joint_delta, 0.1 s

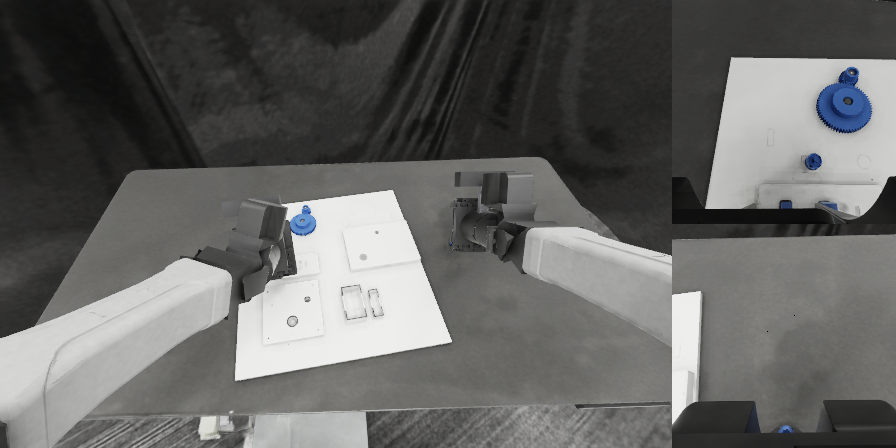R joints -3 113 71 -3 1 0, 487 -282 29, 71 -5 -70, -7 -100 1, 10. L joints -22 113 73 -10 -19 -22, 453 109 29, 69 7 -72, 11 -99 1, 50. Camera 157 -11 544, 61 -2 -79, -6 -100 -2

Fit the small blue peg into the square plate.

R505465540424500500490 L500462532434498507499
